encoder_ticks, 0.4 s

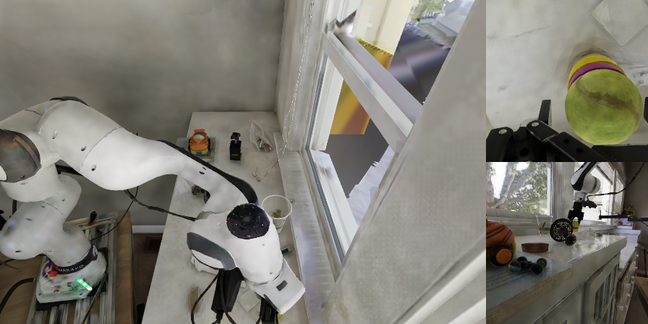R joints -23 13 -16 -109 10 135 -17, 532 -397 59, 19 -9 -98, 43 90 0, 84. Camera 375 -617 753, 24 71 -66, 95 -32 0
1790,2200,1869,806,2158,3582,1850,84

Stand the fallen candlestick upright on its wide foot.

1831,2065,1864,740,2087,3533,1945,83
